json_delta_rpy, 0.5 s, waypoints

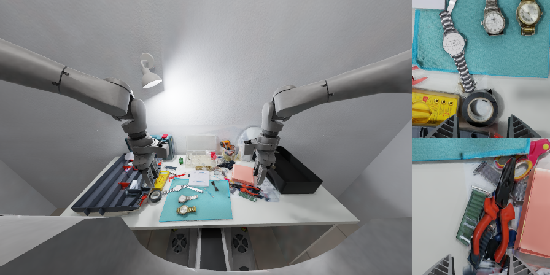R 159 -231 119, -7 1 -100, 99 -10 -7, 52. L 129 269 139, 0 0 -100, -100 -4 0, 48. Base. Camera -238 24 585, 86 0 -50, 0 -100 0

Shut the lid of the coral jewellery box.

{"right": {"position": {"x": -20.4, "y": -21.0, "z": 11.0}, "rotation": {"roll": -0.1, "pitch": -2.5, "yaw": 2.5}}, "left": {"position": {"x": 0.1, "y": -0.3, "z": 0.0}, "rotation": {"roll": 0.0, "pitch": -0.1, "yaw": 0.0}, "grip": 0.41}, "base": {"forward": -0.1, "left": 0.0, "turn_left": 0.0}}
